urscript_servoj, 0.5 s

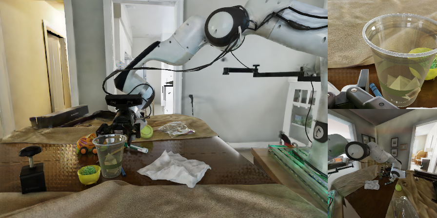R joints -18 63 -1 -71 59 85 42, 647 34 78, -12 94 -32, 99 12 -2, 88. Camera 405 545 282, 16 -97 -17, -99 -16 0
servoj([-0.3132, 1.0979, -0.0137, -1.2406, 1.0305, 1.4876, 0.7391])
rq_move(0)

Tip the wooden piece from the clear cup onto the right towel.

servoj([-0.2641, 1.0490, -0.0067, -1.3571, 1.0510, 1.5869, 0.6960])
